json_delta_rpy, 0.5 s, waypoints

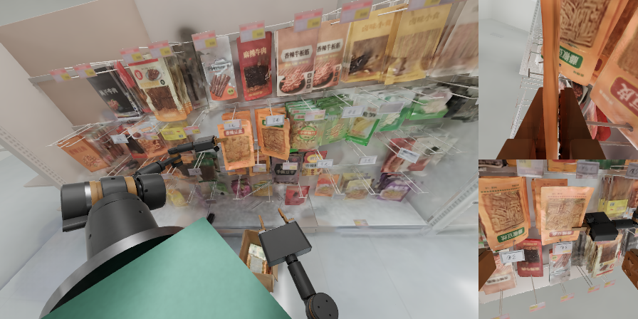R 378 271 799, 45 89 5, -89 45 -1, 72. L 501 658 931, 81 -59 3, 56 75 -35, 3. Base. Head 49 43. Camera 126 40 1356, 45 64 -62, 73 -66 -16

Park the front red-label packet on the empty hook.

{"right": {"position": {"x": -0.2, "y": 0.2, "z": -0.1}, "rotation": {"roll": 0.0, "pitch": 0.0, "yaw": 0.1}}, "left": {"position": {"x": -13.9, "y": -14.3, "z": 7.8}, "rotation": {"roll": -0.2, "pitch": 0.1, "yaw": 0.0}, "grip": 0.01}}
